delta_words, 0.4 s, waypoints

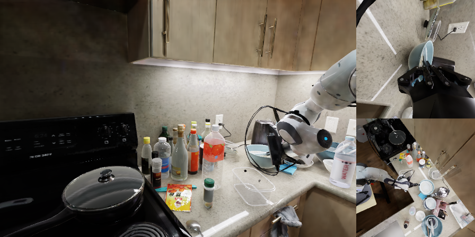R 507 369 884, -8 54 84, -5 -84 53, 8. Camera 490, 0 20 98, 100 -2 0

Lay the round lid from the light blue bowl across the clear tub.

R right 5 up 41 near 8 tipaway 2 ccw 1 close 8
